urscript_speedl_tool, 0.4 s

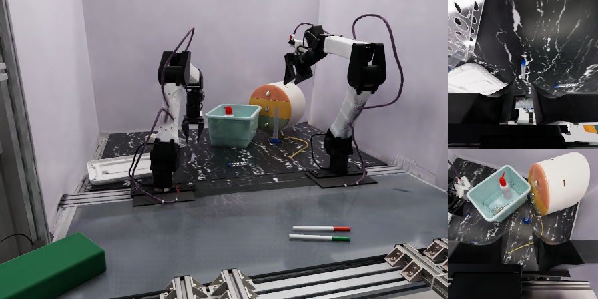R 279 157 1415, -48 49 73, 84 1 55, 58. L -129 385 1313, -2 100 -7, 100 2 4, 37. Camera 456, 0 31 95, 100 0 0

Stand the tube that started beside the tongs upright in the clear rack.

speedl(in_tool([0.000, 0.000, 0.000, 0.00, 0.00, 0.00]), a=5) # right
rq_move(90) # right
speedl(in_tool([0.000, 0.000, 0.062, 0.00, -0.02, 0.00]), a=5) # left
rq_move(148) # left
